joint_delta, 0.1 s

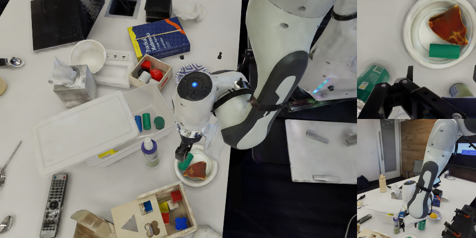R joints 42 32 -6 -138 17 168 43, 394 252 125, -2 -1 -100, 41 91 -2, 80. Camera 410 547 894, 3 -45 -89, -100 -8 0

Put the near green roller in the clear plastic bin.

R495559517533526543521501
